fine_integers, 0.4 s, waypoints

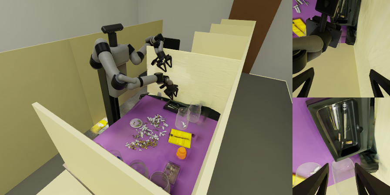R 449 134 134, 30 19 -93, 23 94 27, 40. L 360 172 343, 57 3 -82, -2 100 3, 89. Camera 785 -761 769, -46 69 -56, 83 56 0
44903,13373,13384,3829,28161,3413,3995,35963,17248,34301,-90,25319,393,8874

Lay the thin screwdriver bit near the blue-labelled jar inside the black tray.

44687,13104,13232,3979,28229,3088,4032,35963,17248,34301,-90,25319,393,8874
